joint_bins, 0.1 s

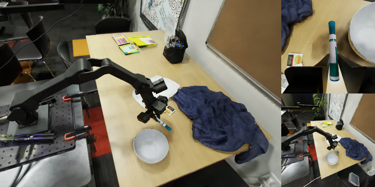R joints -4 154 115 -28 22 58, 564 -108 87, 32 -41 -85, -89 -43 -13, 14. Camera 266 -473 743, 31 62 -72, 93 -37 8

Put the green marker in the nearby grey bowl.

123 117 116 127 126 122 0
